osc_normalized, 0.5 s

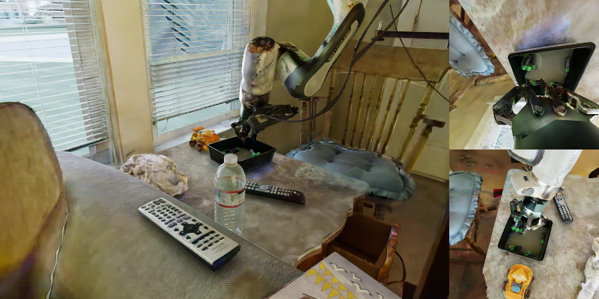R 674 -58 76, 23 -34 -91, 49 85 -19, 32. Camera 222 786 449, 50 -77 -40, -83 -55 2

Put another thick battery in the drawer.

[0.002, -0.040, -0.098, -0.006, -0.002, 0.003, 0.26]
